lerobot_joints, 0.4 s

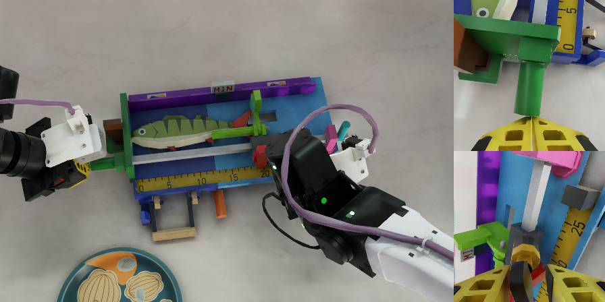R joints 39 82 46 -13 21 101, 325 -124 106, 70 9 -71, -66 -30 -69, 25. L joints -7 95 59 -39 33 64, 323 177 76, 15 -56 -82, -97 -25 -1, 0. Camera 3 2 859, 40 -5 -91, -3 -100 4
{"right_j1.pos": 39.2, "right_j2.pos": 82.0, "right_j3.pos": 45.6, "right_j4.pos": -13.1, "right_j5.pos": 21.3, "right_j6.pos": 101.1, "right_grip.pos": 27, "left_j1.pos": -6.7, "left_j2.pos": 94.8, "left_j3.pos": 59.1, "left_j4.pos": -38.6, "left_j5.pos": 32.6, "left_j6.pos": 64.1, "left_grip.pos": 0}

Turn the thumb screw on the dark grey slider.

{"right_j1.pos": 40.6, "right_j2.pos": 79.7, "right_j3.pos": 46.7, "right_j4.pos": -16.7, "right_j5.pos": 22.6, "right_j6.pos": 102.5, "right_grip.pos": 27, "left_j1.pos": -3.9, "left_j2.pos": 94.3, "left_j3.pos": 59.5, "left_j4.pos": -41.4, "left_j5.pos": 33.0, "left_j6.pos": 66.9, "left_grip.pos": 0}
